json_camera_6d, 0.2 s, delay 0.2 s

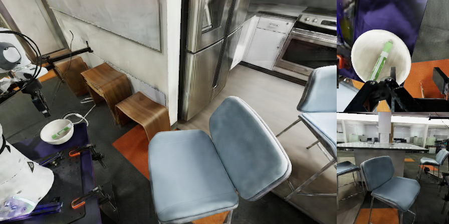R -555 2 744, 10 83 55, -58 -40 71, 61. Camera 849, -2 -71 -71
{"arm": {"position": [-0.555, 0.002, 0.744], "rotation": [-0.808, 0.391, -0.441, -0.581, -0.403, 0.707], "gripper": 0.061}}

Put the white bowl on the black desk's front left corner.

{"arm": {"position": [-0.552, -0.021, 0.719], "rotation": [-0.797, 0.408, -0.446, -0.594, -0.394, 0.702], "gripper": 0.089}}
